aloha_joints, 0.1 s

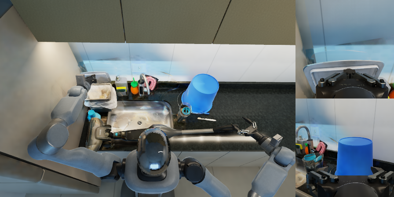R joints -120 38 119 90 57 -24 -76, 306 -570 280, 84 47 -26, 49 -87 -1, 103. L joints 66 56 -19 -101 -143 4 5, 633 407 347, 90 -5 -44, -5 -100 0, 0. Camera -145 33 1204, 56 -1 -83, 0 -100 2
[1.151, 0.975, -0.340, -1.768, -2.504, 0.061, 0.088, 0.00, -2.103, 0.670, 2.070, 1.565, 0.990, -0.426, -1.334, 1.00]

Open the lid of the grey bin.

[1.255, 0.983, -0.398, -1.657, -2.524, 0.080, 0.102, 0.00, -2.103, 0.670, 2.070, 1.565, 0.990, -0.426, -1.334, 1.00]
